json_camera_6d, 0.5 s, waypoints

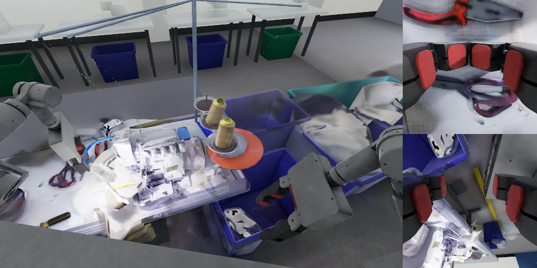R 223 297 679, -38 64 67, -9 70 -71, 106. L -562 152 944, -3 63 77, 42 71 -57, 1. Base. Head 8 45. Camera 774, 1 -71 -71
{"right": {"position": [0.223, 0.297, 0.679], "rotation": [0.922, 0.331, 0.204, -0.093, 0.698, -0.710], "gripper": 0.106}, "left": {"position": [-0.562, 0.152, 0.944], "rotation": [0.909, -0.303, 0.286, 0.415, 0.711, -0.568], "gripper": 0.001}, "base": [0.000, 0.000, 0.000], "head": [0.141, 0.784]}

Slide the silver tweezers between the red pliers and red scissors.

{"right": {"position": [0.223, 0.297, 0.679], "rotation": [0.921, 0.331, 0.204, -0.093, 0.698, -0.710], "gripper": 0.106}, "left": {"position": [-0.577, 0.135, 0.961], "rotation": [0.908, -0.308, 0.286, 0.417, 0.736, -0.533], "gripper": 0.000}, "base": [0.000, 0.000, 0.000], "head": [0.139, 0.784]}
